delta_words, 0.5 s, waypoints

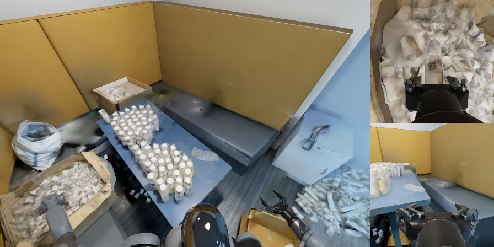R 512 1003 341, -37 28 88, 92 0 39, 103. L -880 1217 310, -43 89 14, -49 -36 79, 73. Camera 1143, 0 73 68, 100 0 0

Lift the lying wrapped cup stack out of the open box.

L left 16 down 32 away 4 tipaway 0 close 39
